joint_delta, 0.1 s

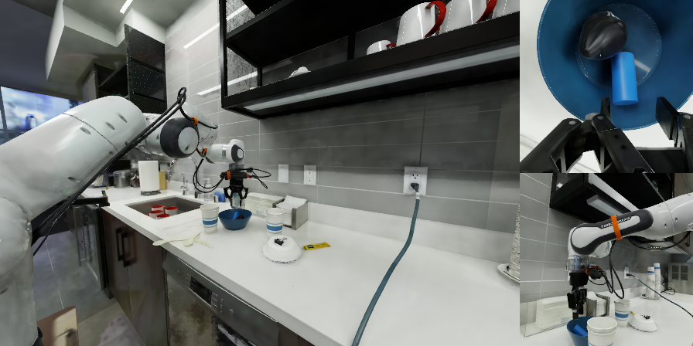R joints 12 46 14 -63 -12 104 -10, 694 263 103, -5 -4 -100, -60 80 0, 47. Camera 111 -438 359, 74 67 -9, 67 -74 0

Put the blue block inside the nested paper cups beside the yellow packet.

R493496500455498539502499
